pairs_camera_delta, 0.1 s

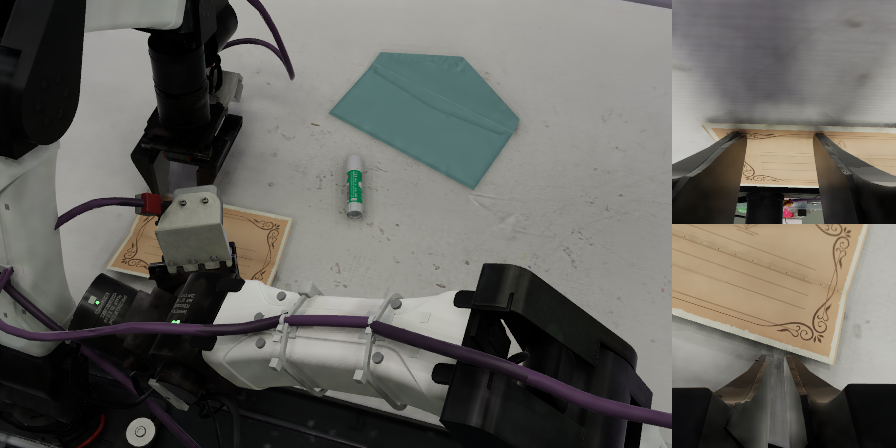R -121 80 729, -1 -34 94, 99 -12 -3, 7. L -185 -36 826, -6 68 73, 98 19 -9, 46. Camera 702, 0 -52 -86

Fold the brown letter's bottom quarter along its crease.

R: position x=-27 y=-2 z=-8 rotation rx=+3.3 ry=-9.8 rz=-6.3 grip=-3 | L: position x=-1 y=+3 z=+5 rotation rx=+0.7 ry=+0.1 rz=+0.5 grip=-1
